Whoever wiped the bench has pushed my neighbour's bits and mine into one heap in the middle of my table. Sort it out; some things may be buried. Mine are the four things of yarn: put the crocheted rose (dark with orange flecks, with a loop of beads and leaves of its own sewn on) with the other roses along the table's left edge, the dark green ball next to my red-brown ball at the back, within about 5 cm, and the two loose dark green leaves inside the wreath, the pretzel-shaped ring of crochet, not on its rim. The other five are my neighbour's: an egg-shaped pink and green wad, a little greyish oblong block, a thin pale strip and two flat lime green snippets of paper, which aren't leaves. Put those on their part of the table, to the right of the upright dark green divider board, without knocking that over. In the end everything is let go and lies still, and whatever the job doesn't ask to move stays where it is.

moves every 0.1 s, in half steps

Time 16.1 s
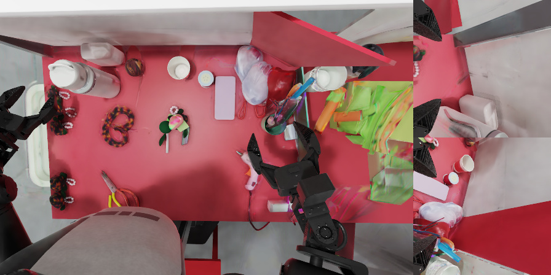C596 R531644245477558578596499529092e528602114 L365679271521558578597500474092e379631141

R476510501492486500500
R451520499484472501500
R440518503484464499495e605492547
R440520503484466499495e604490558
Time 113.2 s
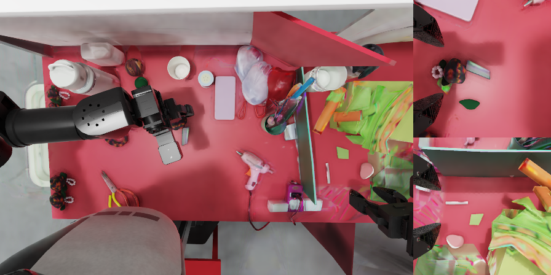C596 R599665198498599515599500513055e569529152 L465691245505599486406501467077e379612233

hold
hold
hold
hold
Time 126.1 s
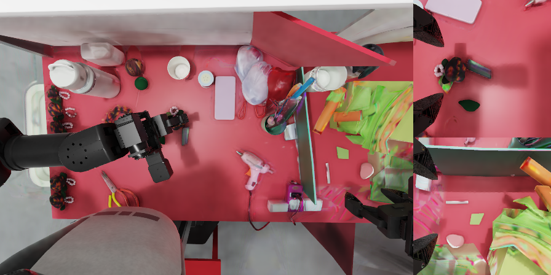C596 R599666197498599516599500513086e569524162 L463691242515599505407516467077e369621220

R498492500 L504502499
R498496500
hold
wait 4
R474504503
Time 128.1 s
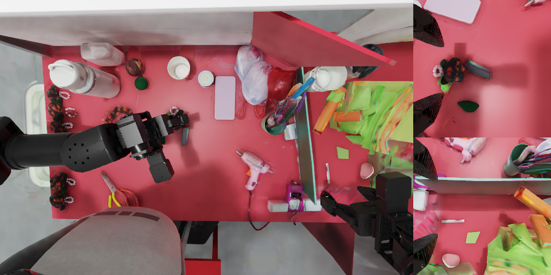C596 R585667198498599516599500514086e567522163 L463691242515599505407516467077e368620220

R547540479 L471494499
R535556481 L442492497
R529558482 L432494496498500500500
R525560483 L431494493
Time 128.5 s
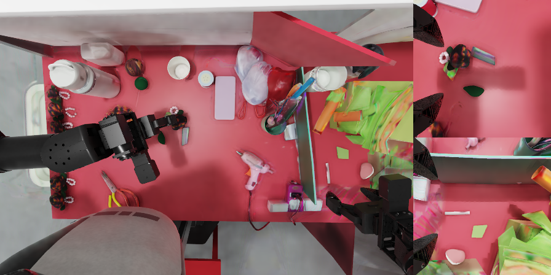C596 R592677195498599515599500513086e573530165 L453690242515599504407516467077e359618218

R521566484 L429492493498500498500
R515564483 L433492492
R516564487 L432492495496498499500
R516568489 L429492493
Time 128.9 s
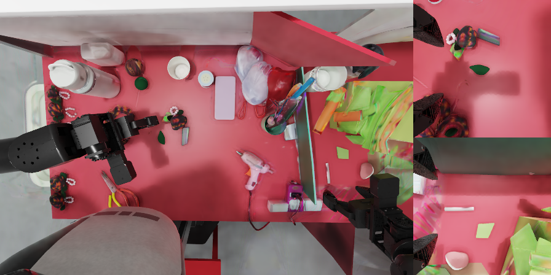C596 R595688192498599515599500513086e577540167 L441689240516599503407516467077e348613214

R514564489 L430492497
R509564494 L433492492
R505568503 L431492493498500498500
R500566510 L431494493
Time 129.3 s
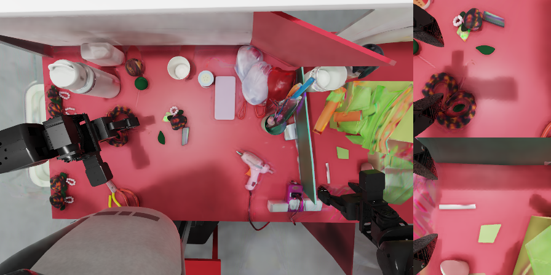C596 R596702191498599515599500513086e580553170 L427687239517599502407516467077e337605209

R501540506 L430492497498498500500
R503518504 L430490497496498499500e456460461
R504508501 L433490498e462460462
R502506502500500500505 L437494500496498499500
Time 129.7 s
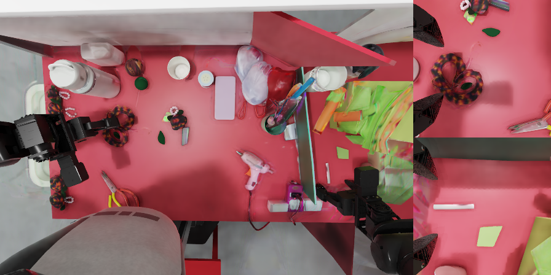C596 R596707192498599515599500513087e581558171 L412685238517599499407516467077e328596201

R502502502500500500505 L443494499493498497500
L494500509496498499500
L545504514
L575504508497500496500
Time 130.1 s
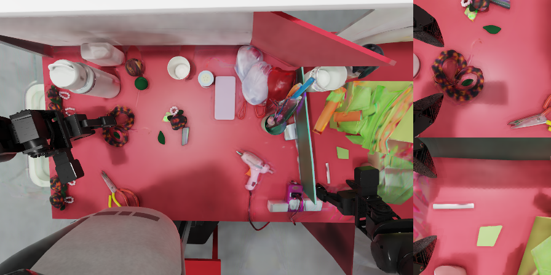C596 R596707192498599515599500513091e581558171 L411686239517598497407515466077e328595201

L574506506
L575508508
L574506506497500496500
R500474498 L572506507
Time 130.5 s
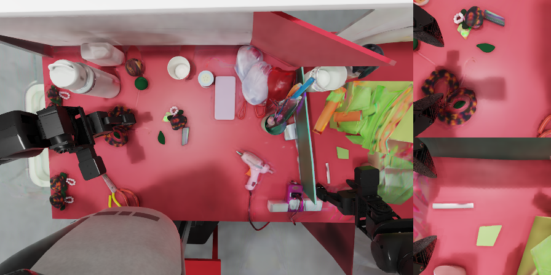C596 R596707192498599515599500513091e581557171 L426687240518598495407516466077e337605208

R501448494 L575508508e558550526
R504440497 L572508505e557546522
R503436504e488440500 L572508503495500497500
R502430512e486436503 L571506507
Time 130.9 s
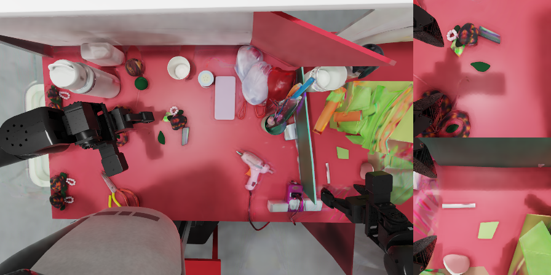C596 R597696191498599515599500513091e580548169 L438689242519598494407516466077e347613213

R505426513 L573506509
R503428514 L572506507
R503428516 L572508505498500498500
R503432516 L566506506
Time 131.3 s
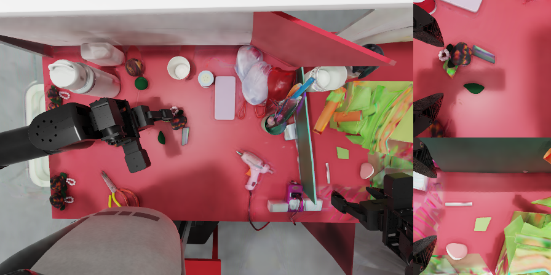C596 R598680194498599515599500513091e575534168 L454690243520598493407516466077e359618218

R502456512 L544504506
R502466510 L527502503
R499466506 L519502503
R503464507 L517500503
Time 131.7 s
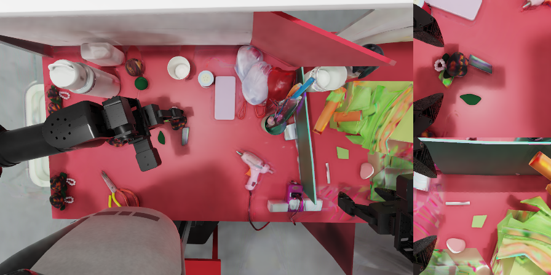C596 R598672196498599515599500513091e572528167 L459691244520598493407516466077e365620220

R501472506 L515500503
R501478506 L511502502498498500500
R501482504 L510500500
R500486502 L508500500
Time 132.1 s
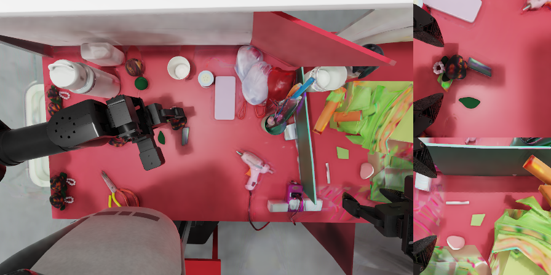C596 R599668197498599515599500513091e570525167 L461691244520598492408516465077e367620220

R498488502 L509500502
R498488502e494488509 L507500503
R500488502e494488509 L508500500
R500488502 L508500500
